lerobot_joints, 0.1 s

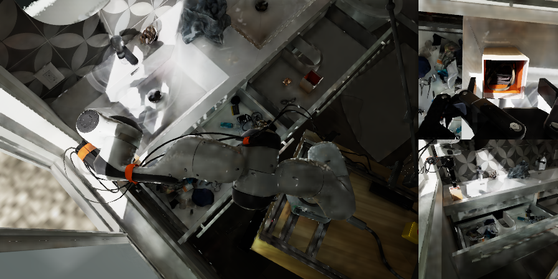R joints 38 43 -29 -71 19 107 114, 698 232 91, -2 -2 -100, 97 -23 -1, 83. Camera 266 345 1240, 14 -26 -95, -88 -48 0
{"j1.pos": 37.9, "j2.pos": 42.5, "j3.pos": -28.9, "j4.pos": -70.9, "j5.pos": 19.0, "j6.pos": 107.4, "j7.pos": 113.6, "grip.pos": 98}

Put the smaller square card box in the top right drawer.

{"j1.pos": 38.1, "j2.pos": 42.4, "j3.pos": -28.6, "j4.pos": -73.0, "j5.pos": 19.4, "j6.pos": 110.5, "j7.pos": 112.7, "grip.pos": 98}
